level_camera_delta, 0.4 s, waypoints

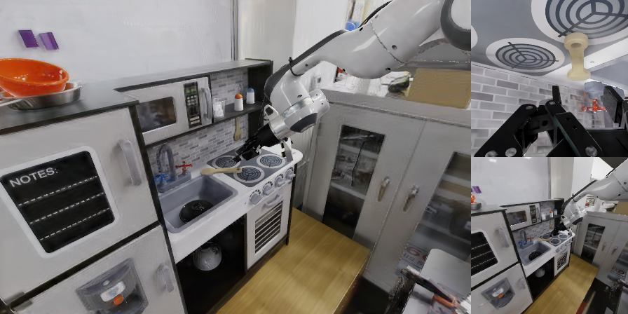R -4 400 736, -78 61 12, -14 2 -99, 50. Camera 732, -2 48 88, 100 4 0

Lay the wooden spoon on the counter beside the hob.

R503503497498499499499
